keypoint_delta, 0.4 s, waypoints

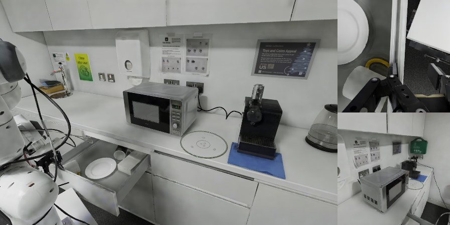R -592 643 658, 31 95 3, -37 14 -92, 49. Camera 580, 0 42 91, 100 1 0

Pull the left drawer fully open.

R503492506504500501499500493
